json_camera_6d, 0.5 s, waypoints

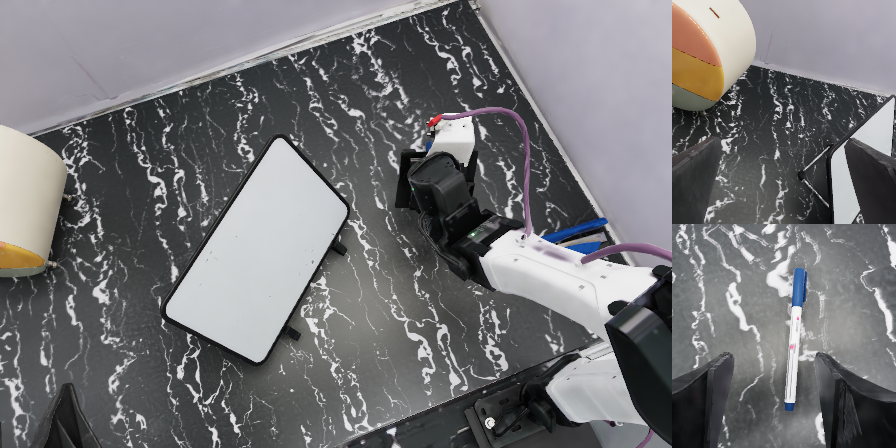R 151 -80 802, 0 -63 77, 100 -1 -1, 62. L -301 182 463, -31 -91 27, 90 -37 -22, 89. Camera 797, -1 -35 -94
{"right": {"position": [0.151, -0.080, 0.802], "rotation": [-0.014, -0.774, -0.633, 1.000, -0.008, -0.012], "gripper": 0.062}, "left": {"position": [-0.301, 0.182, 0.463], "rotation": [-0.299, -0.171, -0.939, 0.901, -0.374, -0.219], "gripper": 0.089}}

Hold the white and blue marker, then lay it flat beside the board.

{"right": {"position": [0.159, -0.078, 0.804], "rotation": [0.008, -0.783, -0.623, 0.998, 0.042, -0.040], "gripper": 0.063}, "left": {"position": [-0.301, 0.182, 0.463], "rotation": [-0.299, -0.171, -0.939, 0.901, -0.373, -0.219], "gripper": 0.089}}
